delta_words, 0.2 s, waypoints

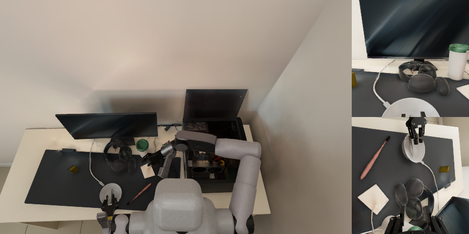R -140 1124 407, -71 69 -15, -70 -69 19, 35. L -345 1259 251, -16 22 96, 99 0 17, 27. Camera 1333, 2 85 53, 100 -2 0

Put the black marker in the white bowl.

R right 0 tipaway 0 open 1 L up 27 near 2 tipaway 0 open 1
